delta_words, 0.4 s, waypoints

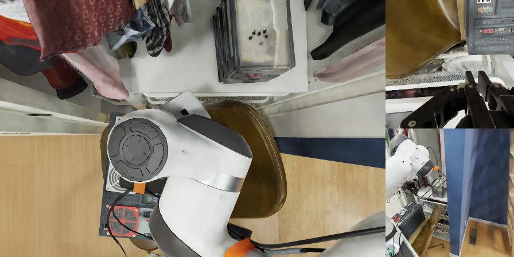R 1 653 13, 11 99 9, -99 10 13, 13. Camera 731, 8 100 2, 100 -8 0

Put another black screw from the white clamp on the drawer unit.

R left 119 down 104 near 39 tipnear 5 ccw 2 tipleft 6 close 1
